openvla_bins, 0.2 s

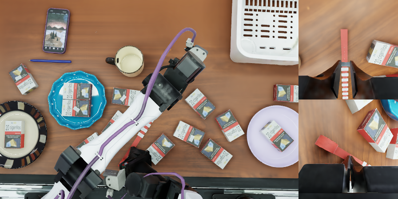R -57 169 816, -63 -33 71, -2 -90 -44, 0. L 81 -50 787, 27 -27 92, 84 53 -9, 19. Camera 844, -2 -8 -100

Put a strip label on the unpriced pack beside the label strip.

128 128 128 128 128 128 2 127 129 129 127 128 128 18
